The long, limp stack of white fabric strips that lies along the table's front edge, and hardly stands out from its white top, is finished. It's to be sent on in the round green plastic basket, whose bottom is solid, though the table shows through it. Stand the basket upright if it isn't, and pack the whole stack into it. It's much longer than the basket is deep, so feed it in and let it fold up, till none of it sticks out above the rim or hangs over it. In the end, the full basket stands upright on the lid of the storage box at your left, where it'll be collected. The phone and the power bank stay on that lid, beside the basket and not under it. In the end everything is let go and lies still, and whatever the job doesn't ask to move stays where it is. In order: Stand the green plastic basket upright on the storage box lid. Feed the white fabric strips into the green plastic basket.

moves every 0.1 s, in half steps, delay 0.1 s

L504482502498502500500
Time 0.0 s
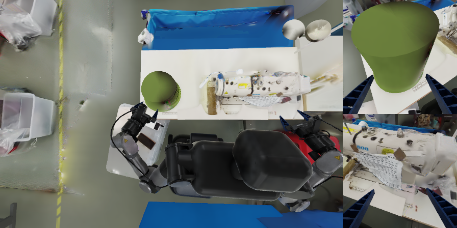C586 R662721263475559577595499532101e640693159 L458724274537559572589499454101e464698173

L507466505496506498500
L515424511494514497500e424436507
L522390516491518495500e399406518
L524388518490520499500
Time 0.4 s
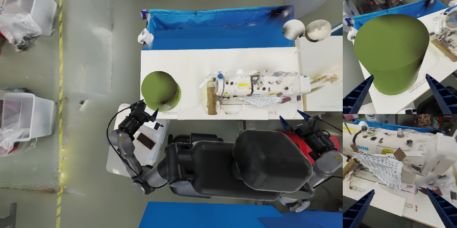C586 R662721263475559577595499532101e640693159 L461709277545561566585494447101e453688177

L524394522490520499500
L527412531494522501500e431408555
L530432539498522502500e443406554
L535478549499524506500
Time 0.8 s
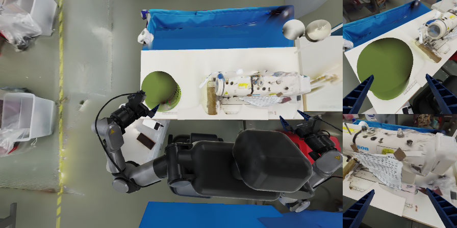C586 R662721263475559577595499532101e640693159 L466691282554563556577491437101e439673186

L542506562505528508500
L549530572507530509500
L554548579509528511500e480460580
L560554574506530516500e485448590
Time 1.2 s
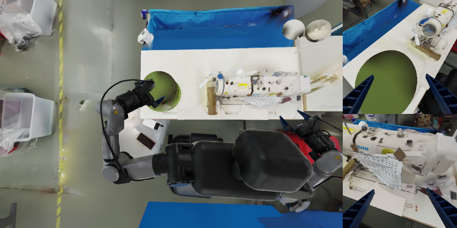C586 R662721263475559577595499532101e640693159 L476694295560565547563499422101e433663201

L561556564500530518500
L568540556494530523500
L564528542488526523500
L541508528494516517500
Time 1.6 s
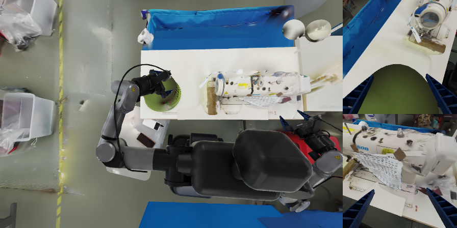C586 R662721263475559577595499532101e640693159 L489704308559574533545504411101e432653222

L542502522490516519500
L556504521484518524500
L554494521490516517500
L535492513493510511500
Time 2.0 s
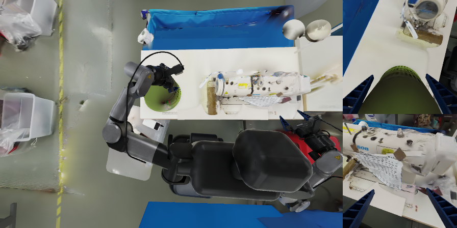C586 R662721263475559577595499532101e640693159 L498706311550585519534501406101e438654240

L513498507496504504500
L506498503e502486504
Le498486498
hold
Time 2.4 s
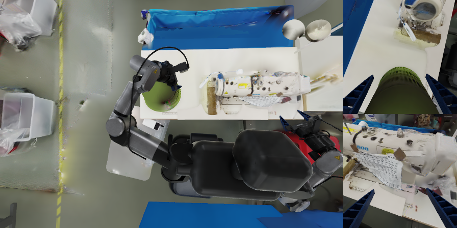C586 R662721263475559577595499532101e640693159 L501706313548586515531500405101e441654246

hold
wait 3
L500510500
L502520500
L504544496
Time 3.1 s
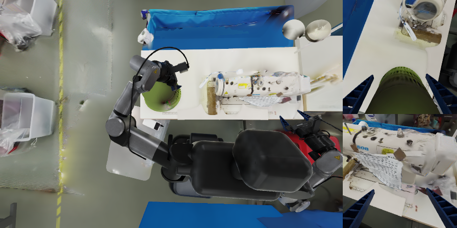C586 R662721263475559577595499532101e640693159 L501707313548586516531500405101e441654245

L505562493500502502500e498512496
L499564490e497510494
L491554491498502500500
L477532490
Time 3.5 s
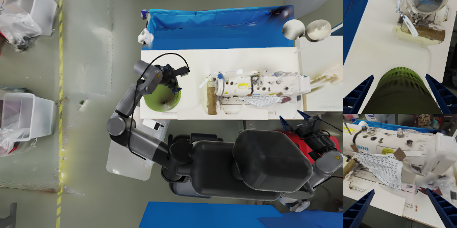C586 R662721263475559577595499532101e640693159 L501718312548587515529501404101e440656244

L467518489
L455506488
L448502485
L436504482
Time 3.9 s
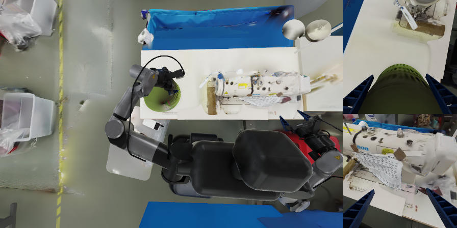C586 R662721263475559577595499532101e640693159 L495720310549586514528500404101e438655240

L430506481
L424508479
L421510476
L421510474
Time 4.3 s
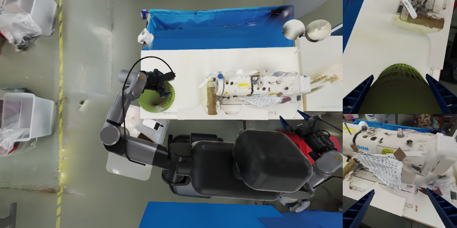C586 R662721263475559577595499532101e640693159 L483719307550586515528501404102e435651234

L500500500500500500500
L500500500500500500500
L512494495502506496500
L490500499
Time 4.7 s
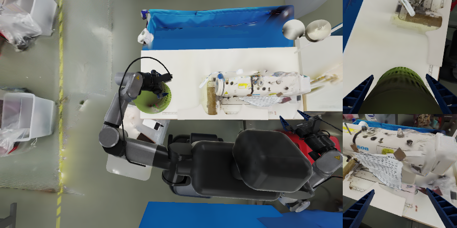C586 R662721263475559577595499532101e640693159 L481719305551585515526501404102e435650233

hold
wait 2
L502502500497498506500
L504504502495496513500
L515508505490496525500
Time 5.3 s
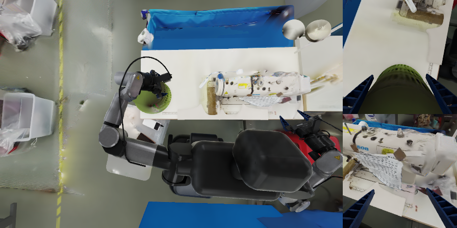C586 R662721263475559577595499532101e640693159 L480719305547587514528501404102e435650234

L519514508486494540500
L525514514486498542500
L525516514486498540500
L517532512488496537500e549508573
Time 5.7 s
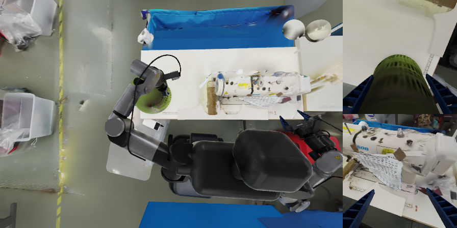C586 R662721263475559577595499532101e640693159 L482723306520598506533498406102e441653245

L511544513489496535500e553504567
L497560510489496531500
L497570510489498527500
L493578507489496527500
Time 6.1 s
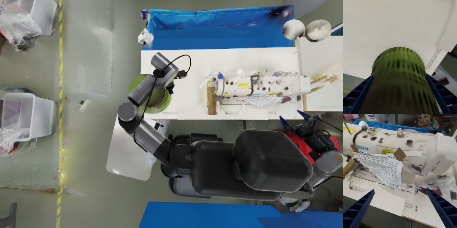C586 R662721263475559577595499532101e640693159 L483734309496600498537499407102e452657259

L493578509489496527500
L491570507490496525500
L493562509492496523500
L495542507493498515500
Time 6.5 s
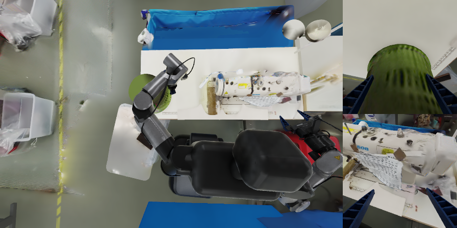C586 R662721263475559577595499532101e640693159 L481749311477597490540500408102e464663267

L498526502497498508500e532496517
L498510502e515486511
hold
hold
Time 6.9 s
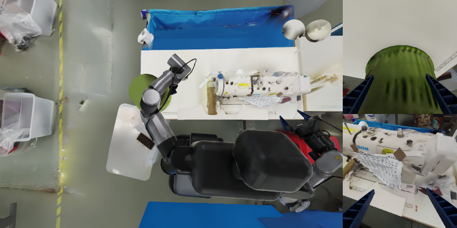C586 R662721263475559577595499532101e640693159 L481754311472595488541500409102e470664271

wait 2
L496500498
L494500499
L494500497
L493502495e500478504
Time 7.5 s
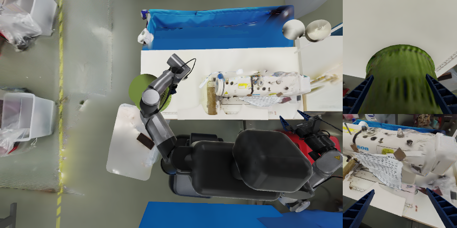C586 R662721263475559577595499532101e640693159 L480754311472595488541501409102e470662271

L493502495e503472506
L488496499
L494498499
L496500496
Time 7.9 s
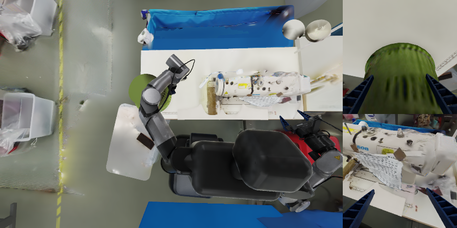C586 R662721263475559577595499532101e640693159 L479754311472595488541500409102e470659271

L494502497e502480504
L492502497e505476506
L488496499
L490498497
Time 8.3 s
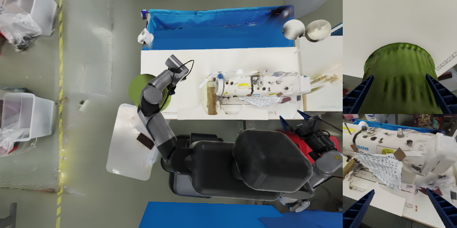C586 R662721263475559577595499532101e640693159 L478754310472595488541500409102e470657272

L491500495
L494500497
L492500497e504484504
L489502495e504482504
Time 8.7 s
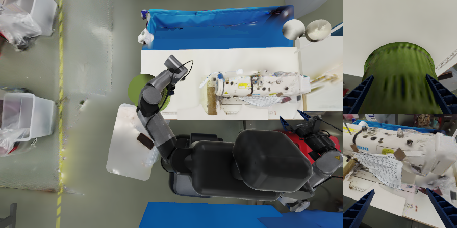C586 R662721263475559577595499532101e640693159 L477754309473595488541500409102e469656271

L488498497
L490500497
L492500497
L491500495
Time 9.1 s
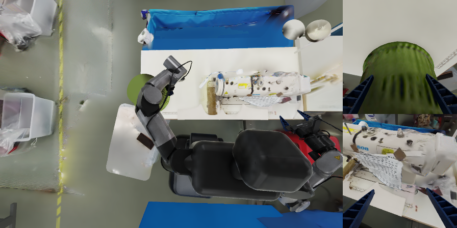C586 R662721263475559577595499532101e640693159 L476754309473595488541500409102e469654271

L491500495
L492502497
L489502495
L487502495
